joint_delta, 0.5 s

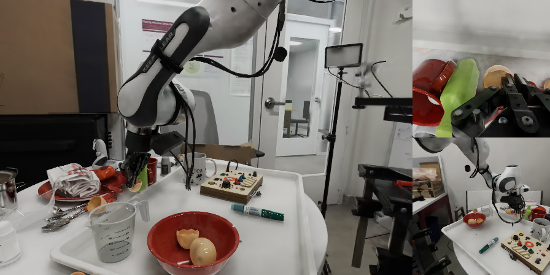R joints 11 71 -15 -70 25 153 -21, 793 -6 53, 27 0 -96, -12 99 -3, 5. Camera 344 485 306, 39 -90 -18, -92 -40 2

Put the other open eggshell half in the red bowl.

R544314507290481491389495
